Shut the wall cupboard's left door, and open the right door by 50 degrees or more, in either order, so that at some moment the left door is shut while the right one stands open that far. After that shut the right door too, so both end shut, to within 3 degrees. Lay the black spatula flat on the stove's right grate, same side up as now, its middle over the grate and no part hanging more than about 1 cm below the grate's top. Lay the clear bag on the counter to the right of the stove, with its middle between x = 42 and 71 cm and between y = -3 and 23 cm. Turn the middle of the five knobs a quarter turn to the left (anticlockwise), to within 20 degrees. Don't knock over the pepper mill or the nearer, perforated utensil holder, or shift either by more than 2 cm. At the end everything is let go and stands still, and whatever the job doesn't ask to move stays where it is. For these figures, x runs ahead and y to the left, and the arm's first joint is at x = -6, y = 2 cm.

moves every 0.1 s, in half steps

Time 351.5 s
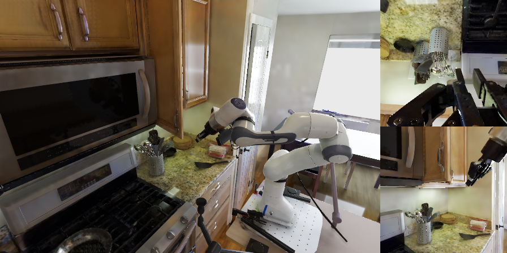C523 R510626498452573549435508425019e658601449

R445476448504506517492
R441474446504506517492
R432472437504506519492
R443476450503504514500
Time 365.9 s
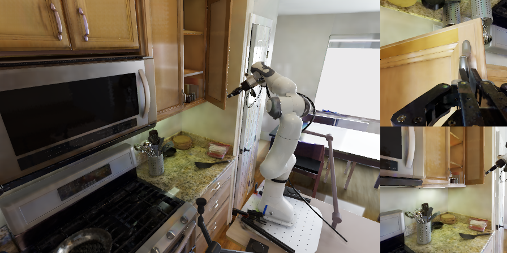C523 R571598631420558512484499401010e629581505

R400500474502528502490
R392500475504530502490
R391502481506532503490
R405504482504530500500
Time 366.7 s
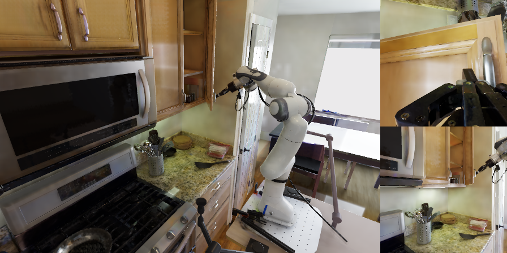C523 R549598632423557528465500406000e629580499

R501498494
R487498485
R487498485
R491496485
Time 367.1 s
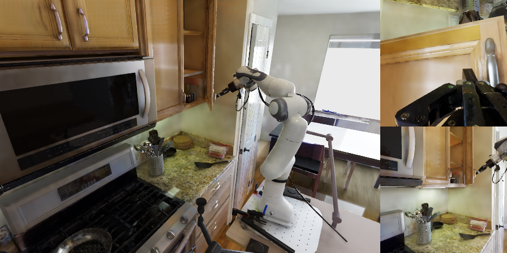C523 R549598632423557528465500406000e629580499

R493496485
R495496487
R499498488
R503498490
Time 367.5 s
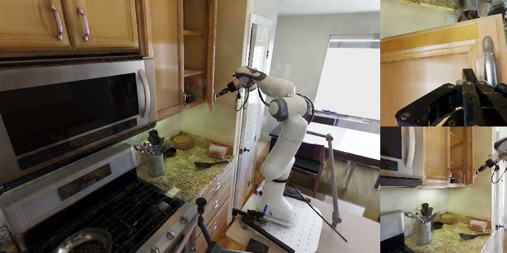C523 R547598632422557528466500406000e629580499

R505498490
R505498490
R505498490
R503500490
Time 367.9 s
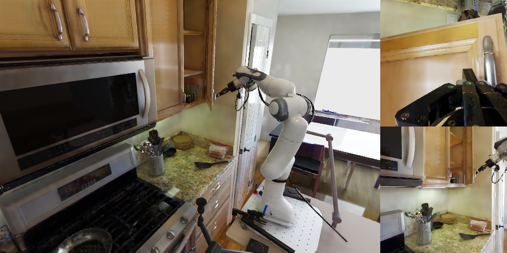C523 R548597632422556528466500406000e629580499

R503502492
R503504492
R503506494
R503508494
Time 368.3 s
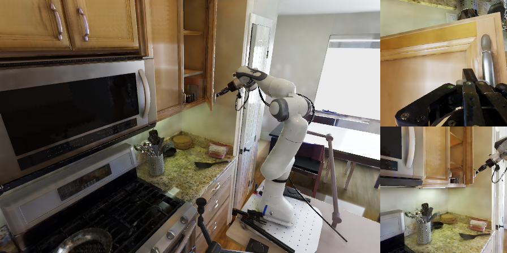C523 R548597631422556528466500406000e629580499

R502506496
R502504498
hold
hold
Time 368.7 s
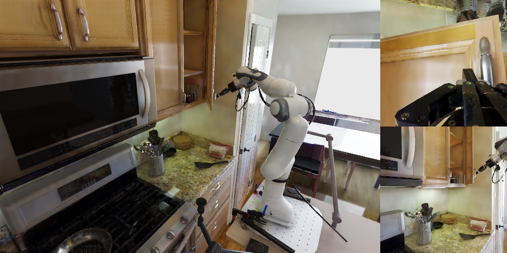C523 R548598631422556527467500406000e630580498

hold
hold
R494518503
R489538507500504500500
R483564512500506500500
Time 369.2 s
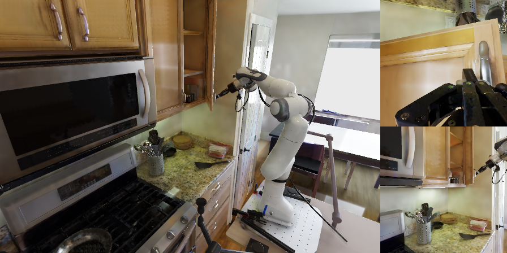C523 R548601630423557527466499406000e630580498

R478582518502508500500
R480568518504508500500
R468566519504510500500
R458562520504512502500
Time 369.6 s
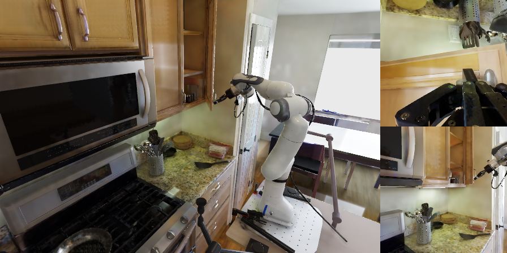C523 R545612631425559530463499407000e629580498

R460548520504510504500
R442534518504514504500
R424520520504518504500
R424510520502518504500
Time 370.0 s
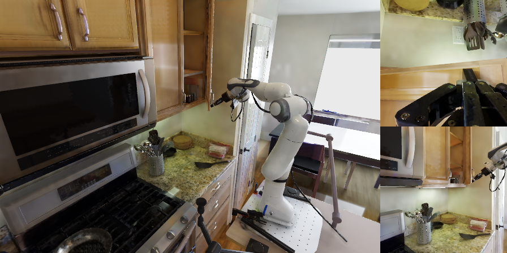C523 R538617631427559534458501409000e628580498

R409508521500522504500
R405508527500526504500
R418510532500524502500
R414510536500526500500
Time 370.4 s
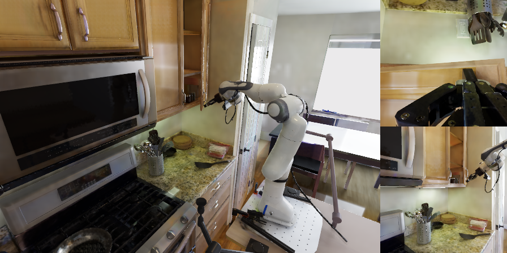C523 R525617630429557541450500413000e624580499

R411510543498526500500
R421506546500524500500
R412504553500524502500
R414506558500526502500
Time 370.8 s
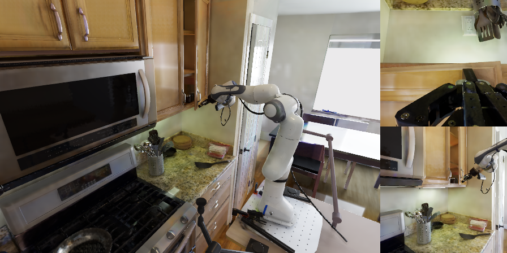C523 R515618631434558548441501419000e619580502

R418506560500524502500
R426506561500522504500
R436506558500518504500
R446504555500516504500
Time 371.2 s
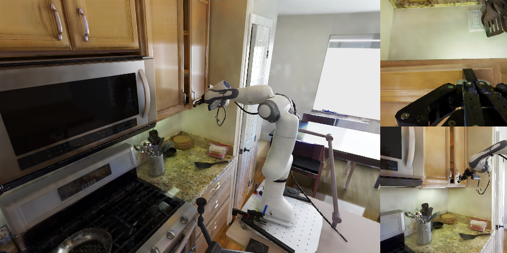C523 R506618634439558553435501424000e613582506

R455504552500514502500
R465504547502512502500
R469504545502510504500
R471506543502510504500
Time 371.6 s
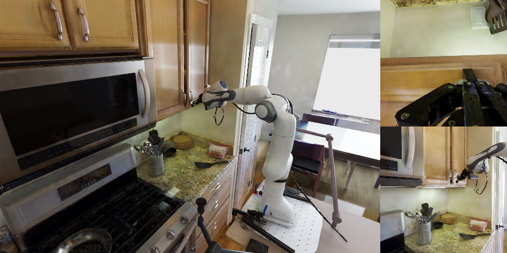C523 R502618636441558555432501427000e610583509

R470506543500510502500
R469508545500512502500
R467508545500510502500
R474508542500508504500
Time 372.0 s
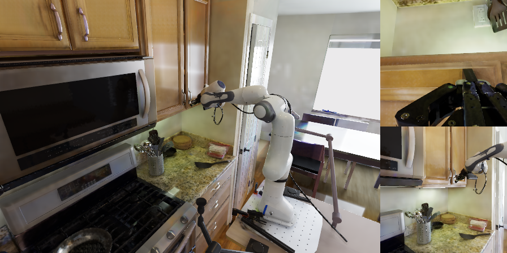C523 R500617637442558557430501428000e608583510

R480508540502506504500
R484508537502506502500
R486508535500506502500
R488508535500506502500
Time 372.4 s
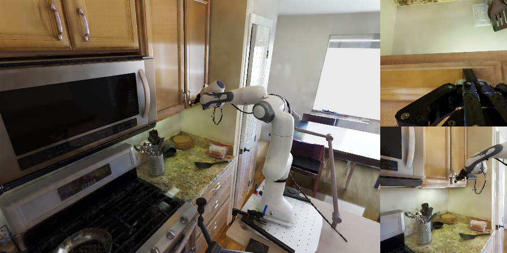C523 R499617638442558557430501429000e607584511

R488510535500506502500
R489510533
R489510525
R492506515
